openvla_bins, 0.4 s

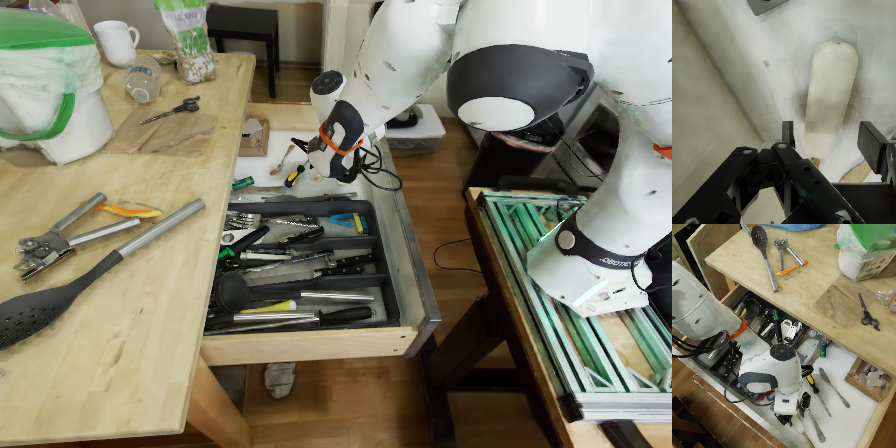R 30 -174 977, 15 32 93, -96 -16 21, 48. Camera 457, 7 -65 -75

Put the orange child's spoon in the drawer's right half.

119 93 69 128 127 127 146
